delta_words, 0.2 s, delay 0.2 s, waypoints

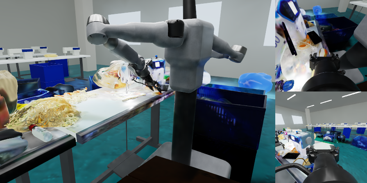R 365 159 1693, -96 27 9, 9 2 100, 88. L 136 339 1229, 49 75 45, 67 0 -74, 70. Camera 362, 0 27 96, 100 0 0

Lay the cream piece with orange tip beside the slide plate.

L right 3 down 6 away 1 cw 1 close 1
